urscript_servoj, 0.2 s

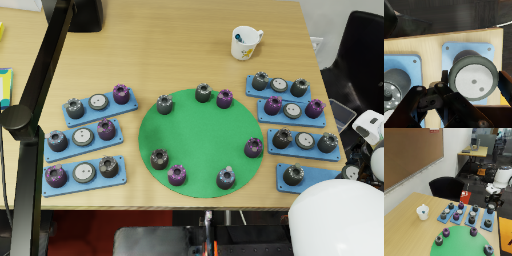R joints -81 49 28 -127 -70 159 -77, 343 -325 76, 0 0 -100, -99 14 0, 66. Camera -12 202 877, 53 -10 -84, -5 -100 9
servoj([-1.4186, 0.8563, 0.4808, -2.2146, -1.2222, 2.7681, -1.3418])
rq_move(64)

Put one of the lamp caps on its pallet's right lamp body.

servoj([-1.4146, 0.8497, 0.4785, -2.2250, -1.2285, 2.7732, -1.3283])
rq_move(18)
